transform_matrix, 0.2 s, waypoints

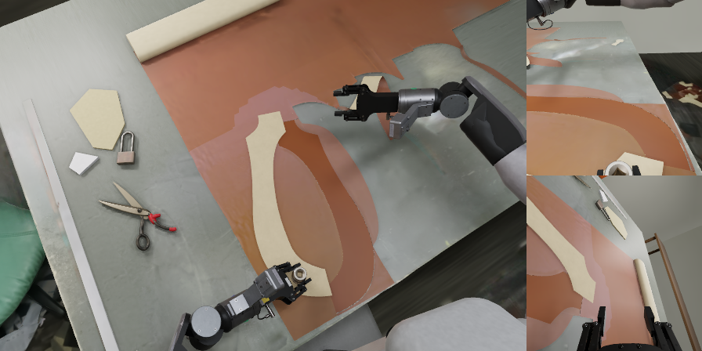R 608 -162 173, 48 84 -27, 55 -4 83, 46. L 267 75 53, 17 -89 -41, -98 -18 0, 35. Camera 154 210 959, 39 -14 -91, -34 -94 0
right matrix: -0.684 0.553 0.476 0.608 0.546 -0.045 0.837 -0.162 0.484 0.832 -0.271 0.173; gripper: 0.046
left matrix: 0.074 -0.983 0.168 0.267 -0.407 -0.184 -0.895 0.075 0.911 -0.002 -0.413 0.053; gripper: 0.035

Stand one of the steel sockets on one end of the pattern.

right matrix: -0.685 0.553 0.474 0.608 0.545 -0.044 0.838 -0.162 0.484 0.832 -0.271 0.173
left matrix: 0.072 -0.983 0.168 0.264 -0.403 -0.182 -0.897 0.064 0.912 -0.003 -0.409 0.047; gripper: 0.020
